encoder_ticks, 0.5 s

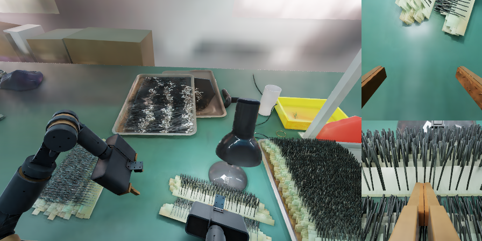R joints 131 -116 31 89 -50 -101 -118, 507 -118 18, 70 -22 -68, -30 -95 0, 0. L joints -151 -95 129 -107 -39 110 27, 565 132 72, 2 -44 -90, -100 -3 0, 72. Base. Camera 266 0 573, 77 -1 -64, 0 -100 1
3539,724,2399,3061,1482,897,708,0,332,969,3521,828,1607,3305,2352,72,0,0,2048

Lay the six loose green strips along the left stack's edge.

3554,692,2436,3063,1519,863,668,0,332,969,3521,828,1607,3305,2352,72,0,0,2048
